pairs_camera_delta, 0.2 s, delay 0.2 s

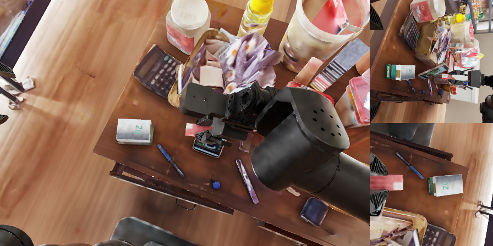R 39 16 695, -41 20 89, 12 -95 27, 18. L -372 -58 689, 94 11 32, -2 96 -28, 94. Camera 851, 0 -28 -96

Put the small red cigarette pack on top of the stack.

R: position x=-50 y=-1 z=+23 rotation rx=-0.4 ry=-0.7 rz=-1.7 grip=-5 | L: position x=+0 y=+0 z=+0
